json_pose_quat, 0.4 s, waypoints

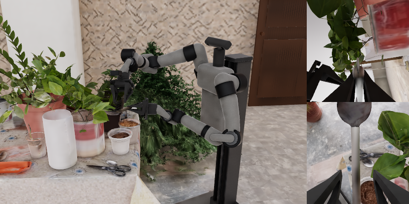R 600 33 291, 41 59 -70, 75 -65 -11, 47. L 529 -38 217, 93 -35 9, 16 18 -97, 11. Base. Camera 1064 1274 764, -43 -84 -34, -89 45 0
{"right": {"position": [0.600, 0.033, 0.291], "rotation": [0.208, -0.845, -0.365, -0.331], "gripper": 0.047}, "left": {"position": [0.529, -0.038, 0.217], "rotation": [0.486, -0.320, 0.594, -0.555], "gripper": 0.011}, "base": [0.000, 0.000, 0.000]}

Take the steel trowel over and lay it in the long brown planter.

{"right": {"position": [0.623, 0.072, 0.252], "rotation": [0.199, -0.843, -0.376, -0.329], "gripper": 0.048}, "left": {"gripper": 0.000}, "base": [0.000, 0.000, -0.001]}
